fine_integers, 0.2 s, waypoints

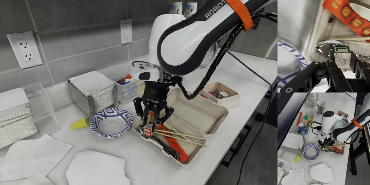R 568 150 45, 0 24 -97, -100 -9 -2, 29. Camera 393 495 431, 45 -71 -54, -84 -54 1
56775,14976,4537,-21809,19926,2437,2945

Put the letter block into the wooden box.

56649,14464,8356,-21735,20002,2415,1
